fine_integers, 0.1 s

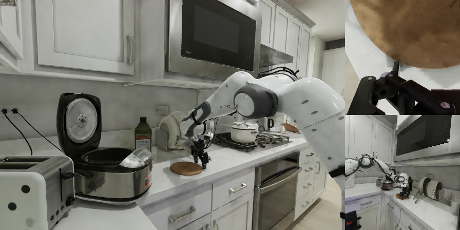R 674 -142 4, -1 -14 -99, 97 -23 2, 86. Camera -9 569 385, 80 -59 -8, -59 -81 2
67428,-14239,421,23808,18764,-1516,8639

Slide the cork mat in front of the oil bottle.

66973,-14070,514,23986,18613,-1827,8696
